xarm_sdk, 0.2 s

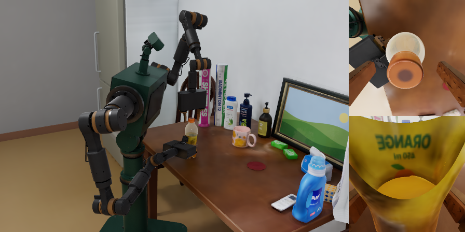R 274 119 72, 35 93 -11, 94 -35 -1, 57. L 276 124 207, 0 0 -100, 79 62 0, 65. Base. Head 25 50. Camera 609 -1613 870, -22 91 -34, 97 24 0
right.set_servo_cartesian([274.1, 118.9, 72.0, -175.1, -83.7, 64.6])
right.set_gripper_position(674)
left.set_servo_cartesian([276.2, 124.0, 207.1, -180.0, -0.3, 128.1])
left.set_gripper_position(765)
base.move(0.0, 0.0, 0.0)
head.move(25.1, 49.9)

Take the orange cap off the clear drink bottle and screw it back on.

right.set_servo_cartesian([274.1, 118.9, 72.1, -176.0, -83.6, 65.5])
right.set_gripper_position(591)
left.set_servo_cartesian([275.9, 124.0, 205.4, -180.1, -0.3, 128.2])
left.set_gripper_position(702)
